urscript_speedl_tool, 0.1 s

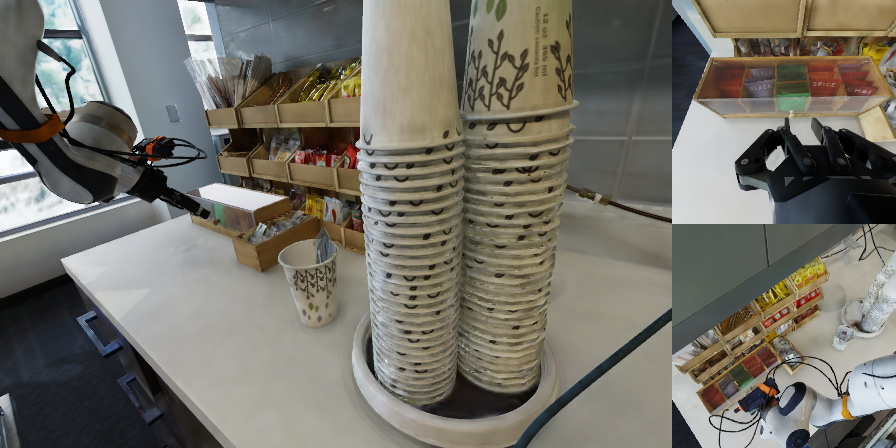R -371 247 769, 45 73 51, 74 1 -67, 44. Camera 331, -4 38 92, 99 11 0

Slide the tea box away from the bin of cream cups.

speedl(in_tool([-0.004, -0.002, 0.001, 0.00, 0.00, 0.00]), a=5)
rq_move(125)
